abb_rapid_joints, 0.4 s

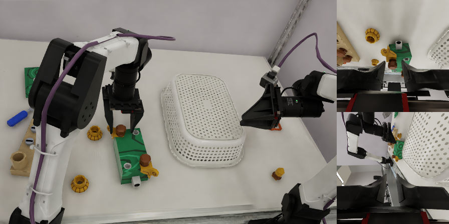R joints -16 88 57 -66 -75 -21, 240 -202 188, 23 94 -26, 18 -30 -94, 31. L joints -30 117 97 -73 -1 -34, 294 114 82, -4 3 -100, 7 -100 -3, 52. Camera -249 190 731, 66 -24 -71, -15 -97 19
T_ROB_R: MoveAbsJ [-15.8,87.6,57.5,-66.1,-75.5,-21.2], vmax, fine, tool0;
T_ROB_R: g_MoveTo 30.8;
T_ROB_L: MoveAbsJ [-30.2,116.9,97.3,-73.0,-0.9,-34.0], vmax, fine, tool0;
T_ROB_L: g_MoveTo 51.8;

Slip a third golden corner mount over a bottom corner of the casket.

T_ROB_R: g_MoveTo 30.9;
T_ROB_L: MoveAbsJ [-29.9,115.8,101.5,-79.1,-1.0,-34.1], vmax, fine, tool0;
T_ROB_L: g_MoveTo 51.9;
